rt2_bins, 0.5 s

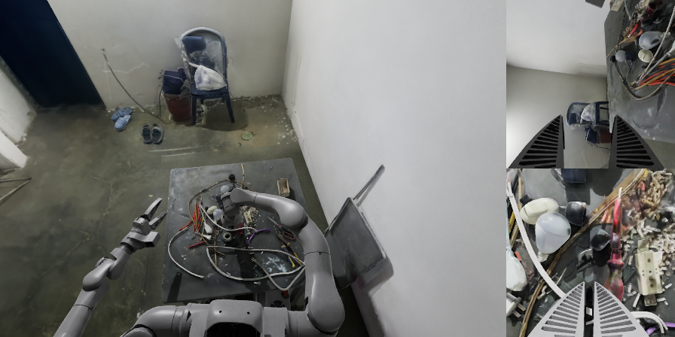R 521 84 28, 17 5 -98, 32 -95 1, 11. L 508 411 221, 94 -27 -22, -25 -6 -97, 79. Camera -83 -39 1281, 63 1 -78, 4 -100 1

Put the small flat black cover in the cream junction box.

0 171 80 183 134 106 120 255 128 128 128 128 128 128 85
